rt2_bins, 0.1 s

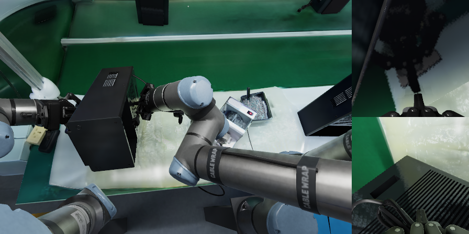R 428 69 183, 39 54 -75, -92 19 -34, 1. L 422 240 165, 30 -71 -63, -81 16 -57, 0. Camera 77 0 753, 44 -10 -89, -11 -99 5

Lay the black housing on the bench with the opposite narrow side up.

0 128 127 124 128 119 126 254 129 127 124 127 119 126 255
